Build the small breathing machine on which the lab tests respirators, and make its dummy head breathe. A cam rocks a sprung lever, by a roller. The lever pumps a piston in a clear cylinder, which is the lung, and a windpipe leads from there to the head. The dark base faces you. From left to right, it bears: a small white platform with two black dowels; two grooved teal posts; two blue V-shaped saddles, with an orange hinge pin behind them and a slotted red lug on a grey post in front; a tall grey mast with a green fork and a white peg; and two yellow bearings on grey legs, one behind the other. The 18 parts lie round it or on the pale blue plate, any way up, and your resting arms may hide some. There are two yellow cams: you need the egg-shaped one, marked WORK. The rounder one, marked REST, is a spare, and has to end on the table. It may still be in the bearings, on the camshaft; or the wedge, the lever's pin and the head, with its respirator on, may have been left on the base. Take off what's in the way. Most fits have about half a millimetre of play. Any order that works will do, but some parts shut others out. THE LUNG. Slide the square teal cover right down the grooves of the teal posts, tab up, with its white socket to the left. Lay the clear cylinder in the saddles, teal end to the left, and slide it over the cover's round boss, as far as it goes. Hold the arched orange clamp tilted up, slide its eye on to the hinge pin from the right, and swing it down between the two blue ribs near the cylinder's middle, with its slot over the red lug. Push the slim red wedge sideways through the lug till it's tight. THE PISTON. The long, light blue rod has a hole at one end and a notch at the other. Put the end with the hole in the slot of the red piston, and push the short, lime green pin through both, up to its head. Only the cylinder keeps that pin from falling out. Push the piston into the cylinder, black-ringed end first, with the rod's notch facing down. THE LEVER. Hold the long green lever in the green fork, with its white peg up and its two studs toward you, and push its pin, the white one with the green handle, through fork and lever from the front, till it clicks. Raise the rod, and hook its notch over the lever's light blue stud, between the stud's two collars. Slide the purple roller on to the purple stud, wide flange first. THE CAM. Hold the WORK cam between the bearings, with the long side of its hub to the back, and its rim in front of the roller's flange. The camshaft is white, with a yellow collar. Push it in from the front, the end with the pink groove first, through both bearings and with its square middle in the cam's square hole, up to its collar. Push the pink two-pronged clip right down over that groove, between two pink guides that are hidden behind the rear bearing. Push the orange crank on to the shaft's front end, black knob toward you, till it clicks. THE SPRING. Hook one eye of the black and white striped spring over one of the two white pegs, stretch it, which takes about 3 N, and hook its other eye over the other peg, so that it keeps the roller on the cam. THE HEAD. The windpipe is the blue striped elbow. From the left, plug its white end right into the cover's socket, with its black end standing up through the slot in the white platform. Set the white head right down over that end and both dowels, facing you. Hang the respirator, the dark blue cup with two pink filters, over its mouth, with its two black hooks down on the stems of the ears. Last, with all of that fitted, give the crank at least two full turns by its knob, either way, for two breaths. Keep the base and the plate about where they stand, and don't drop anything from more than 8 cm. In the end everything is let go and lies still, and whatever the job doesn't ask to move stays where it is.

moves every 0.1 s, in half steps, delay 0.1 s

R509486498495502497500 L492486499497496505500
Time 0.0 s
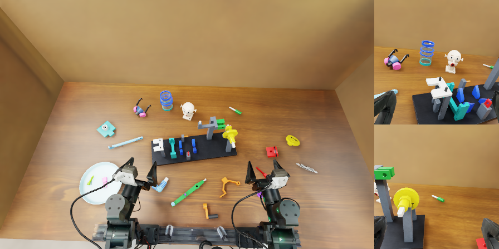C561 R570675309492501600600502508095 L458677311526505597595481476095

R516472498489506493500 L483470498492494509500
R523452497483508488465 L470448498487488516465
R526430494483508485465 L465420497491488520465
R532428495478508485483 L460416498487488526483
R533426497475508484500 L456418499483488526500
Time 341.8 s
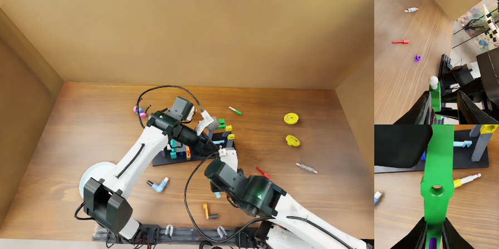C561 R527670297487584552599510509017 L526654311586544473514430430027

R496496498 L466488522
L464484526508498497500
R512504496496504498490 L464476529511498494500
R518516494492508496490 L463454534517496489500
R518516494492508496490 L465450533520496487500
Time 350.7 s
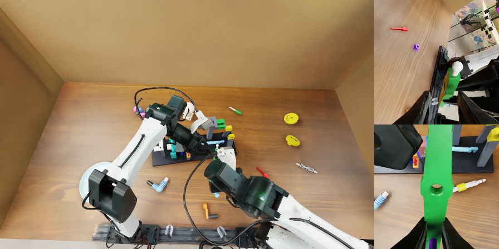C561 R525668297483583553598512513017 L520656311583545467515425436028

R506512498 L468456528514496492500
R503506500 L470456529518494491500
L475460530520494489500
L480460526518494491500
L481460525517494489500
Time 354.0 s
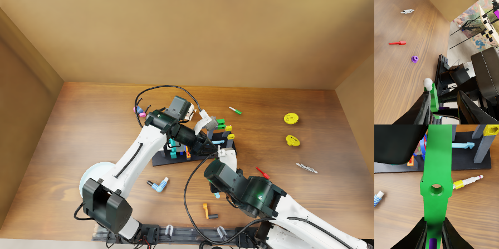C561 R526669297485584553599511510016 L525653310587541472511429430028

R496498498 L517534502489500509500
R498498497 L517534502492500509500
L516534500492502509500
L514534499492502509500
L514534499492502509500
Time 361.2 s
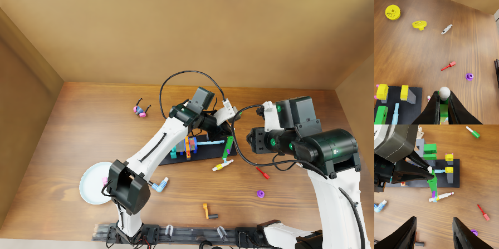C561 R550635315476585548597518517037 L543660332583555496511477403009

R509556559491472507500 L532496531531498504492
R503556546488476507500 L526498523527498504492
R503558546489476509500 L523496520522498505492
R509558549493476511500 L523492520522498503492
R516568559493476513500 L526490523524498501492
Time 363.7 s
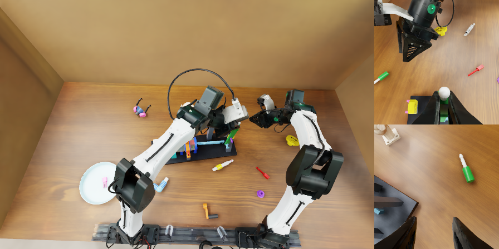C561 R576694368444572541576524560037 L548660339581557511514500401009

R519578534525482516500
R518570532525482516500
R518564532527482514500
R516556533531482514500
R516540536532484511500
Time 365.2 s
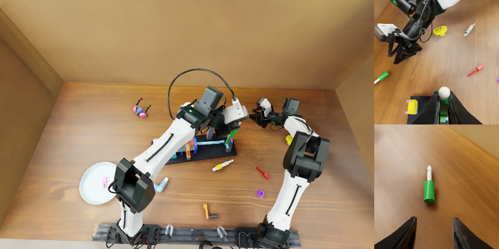C561 R582712386436553555564497577037 L549660339581557511514500401009

R476514501499494511500
R481516495497494512500
R486514496496496511500
R491512495497496510500
R489510496499496511500
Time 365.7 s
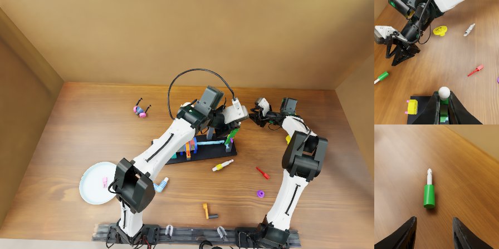C561 R580712387435552555563496577037 L549660339581557511514500401009

R489510496499496511500
R491510495497496510500
R493506495498496507500
R496500498
R499496498
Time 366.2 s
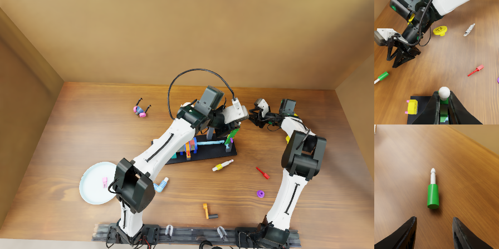C561 R579714387432550554562500578037 L549660339581557511514500401009

hold
hold
hold
hold
R490510510502498499500
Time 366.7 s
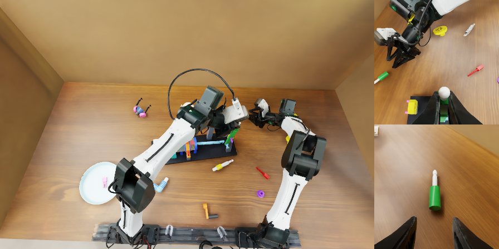C561 R578714387431550553562501579037 L549660339581557511514500401009

R480520516502496499500
R475524517
R471526515
R477518516
R482514516
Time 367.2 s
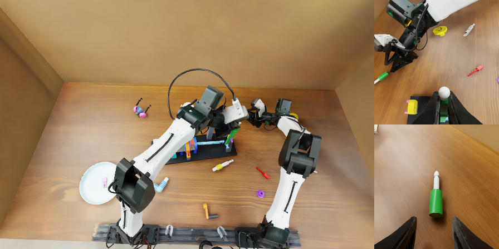C561 R574717389430549552559500580037 L549660339581557511514500401009

R485514517
R486514514
R487516513
R488514514
R488514514
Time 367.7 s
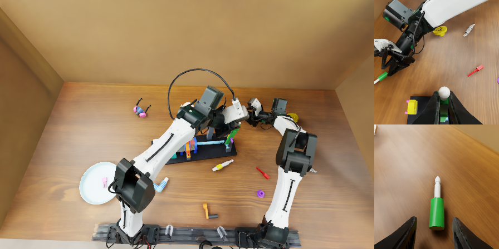C561 R572718391429548552559500581037 L549660339581557511514500401009

R493512511498502497492
R498510507498502497492
R502510506498502497495
R502510503
R501510502
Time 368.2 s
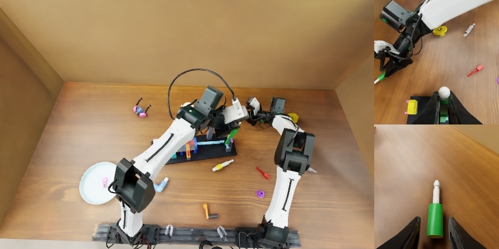C561 R570719393429548551559500581030 L549660339581557511514500401009

R501510502
R501510502498504497493
R500508500498502497493
R500506500
R497504500
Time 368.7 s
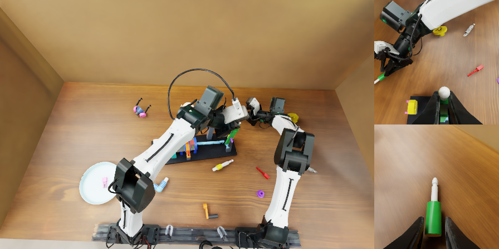C561 R571720393430550552559500580023 L549660339581557511514500401009

hold
hold
R500500500500500500484
R502500499500500500484
R502500499500500500493
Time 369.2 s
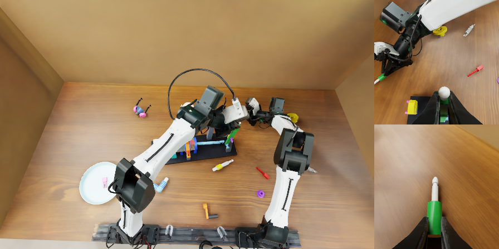C561 R570720393430550552559500580015 L549660339581557511514500401009

R502500499500500500493
R502500499500500500493
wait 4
R500470500503500500490 L492496481
R501440502506500501490 L486494457
R500418503507500499490 L480494442499498498492
R516398488503506500490 L476506463
R530382476500510500490 L472526497495496504492
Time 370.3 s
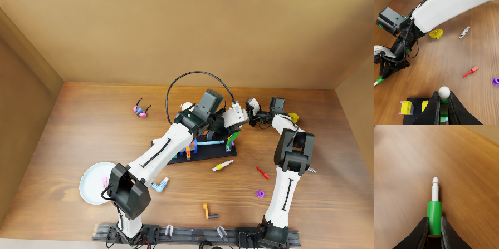C561 R570718391430552549559504580015 L548656333583554511513502401009

R536384474500512500490 L473544514493494508492
R533386471500512500490 L482542535493496508492
R531396465496514501490 L486534557493496508492
R524402463496512501490 L493528569495498507492
R519394462497512500490 L491526566
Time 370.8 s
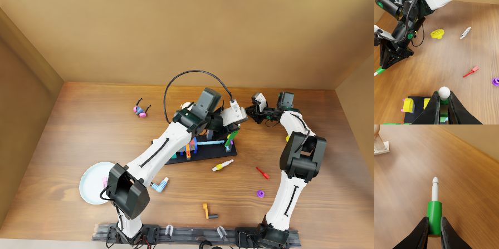C561 R572702385432554549563510577014 L547658338582556512514500401009

R515388460499512498490 L488524556
R515394460499512498490 L484522548
R503396459499512498490 L483526552
R492402455498510497490 L479530560505496503492
R483404452498508497490 L475532565509494505492
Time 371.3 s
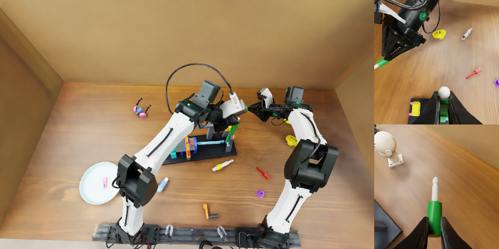C561 R572687378434556549567514573014 L548658342583555507512495401009

R486402450499510496490 L472552561509494508492
R481404447499510496490 L471570556509492511492
R482410448499510496490 L467582555508490514492
R481414444499512496490 L469572545511490514492
R481418441498514497490 L469556538516490513492
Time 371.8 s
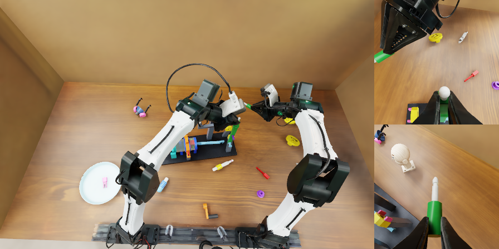C561 R569671368438560551571516568014 L549660343586551502508492401009

R478424441498512497490 L468542533517488512492
R479424438499514496490 L470548539517488515492
R478428433498514494490 L475554545516486518492
R479434435498516494490 L479560550515486519492
R479434432499518493490 L477560551515486519492
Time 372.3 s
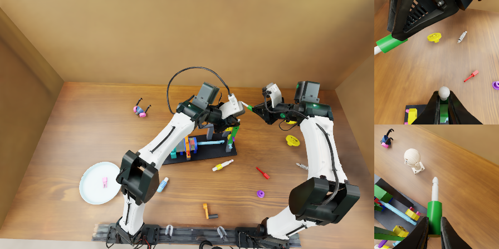C561 R565658356444563553577516562014 L550662343586550502507492401009

R480440427498520494490 L479560550515488519492
R482446430498520494490 L477560549515488519492
R484450426499522493490 L477560551516486518492
R485456423498526491490 L479558550516486518492
R488464423498528491490 L477560549515488519492
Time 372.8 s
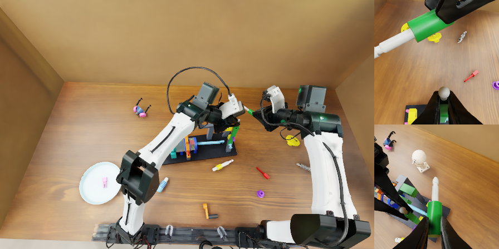C561 R560648343452567557583514554014 L550662343586550502507491401009

R491466421502534493490 L476558547515488519492
R495474417502542493490 L475552545516488518492
R503482436502536493490 L474546544518486519492
R510494449505542493490 L474544544518486519492
R515512455503550495490 L474542544518486519492
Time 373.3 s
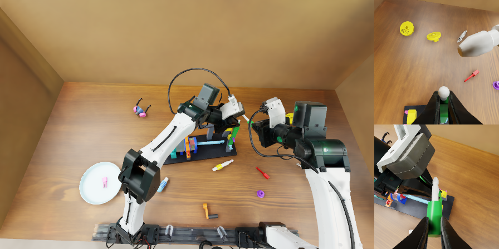C561 R556643329466568565592509539014 L550664343586550501506490401009

R513532462508554497490 L474542544518486519492
R517538474513560497490 L474540544518486519492
R514558489513554497490 L474542544518486519492
R508570501513550497490 L474540544518486519492
R508568507513544497490 L474540544516486518492
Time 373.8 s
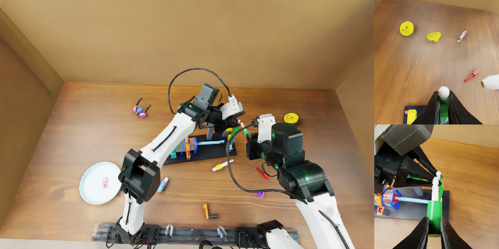C561 R552651324482564575598506519014 L550664343586550501506491401009

R501566504515532496490 L474540544516486518492
R496562501518524496490 L474540544516486518492
R490560500518516496490 L474542544516486518492
R480552503515508496490 L474538541516488518491
R477540506513504497490 L475532540516488518491
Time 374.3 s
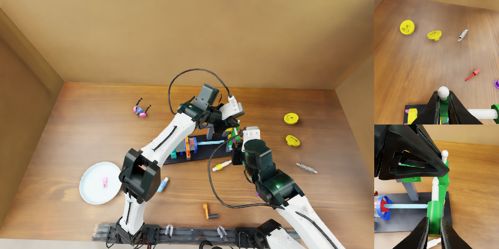C561 R546667325491557582600503509014 L550666343586551500506491401010

R481528505510502497490 L475528543515486516491
R487520503509502498490 L475528543515484516491
R493518498509500498490 L475526543515484516491
R496516495508500497490 L475526543515484516491
R498516494506500498490 L476526544515482516491
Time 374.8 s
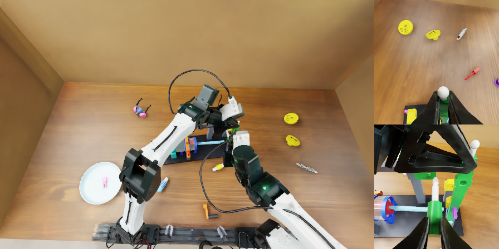C561 R541672326489553584599502512014 L550666343586551500505492400010

R498510494508500497490 L476526544514482517491
R498510494508500497490 L475526543514482517491
R498512494508498497490 L476524544515482516491
R501508494508500497490 L476524544514482517491
R503506495505500496490 L476526544514482517491
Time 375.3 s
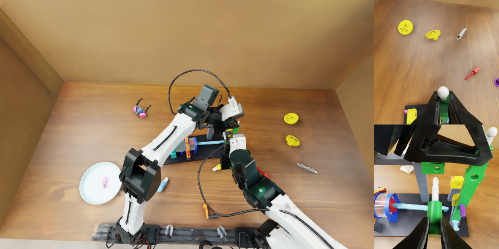C561 R538675325487551585599502514014 L550666343586551500504492400010

R508500497 L476524544514482517491
R509496498506502498490 L476524544514482517491
R509496498 L476522544515482516491
R509496498 L476522544514482514491
R509494498 L476522544514482514491
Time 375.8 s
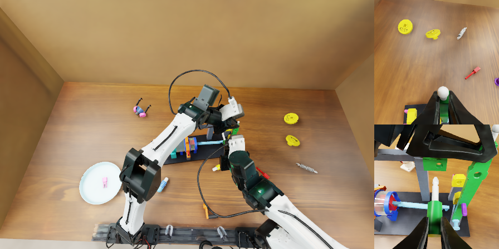C561 R538676325487551585599501515014 L550667343586551500504492400010

R504492499 L475522543512482516491
R503494500 L475520543514482514491
L476520544514482514491
L476520544514482514491
L476518544514482514491
